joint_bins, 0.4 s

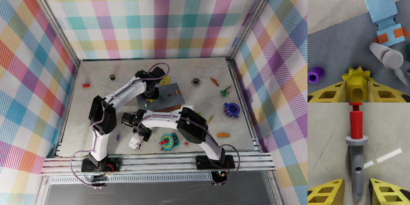R joints 68 125 93 -57 -2 -84, 149 83 15, -3 3 -100, 47 88 1, 27. L joints -41 115 104 -66 -9 -35, 347 34 131, 26 -3 -97, -9 -100 0, 22. Camera -162 21 959, 49 -1 -87, -2 -100 -1

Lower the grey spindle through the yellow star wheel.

128 127 126 128 128 128 58 128 128 128 128 128 128 0
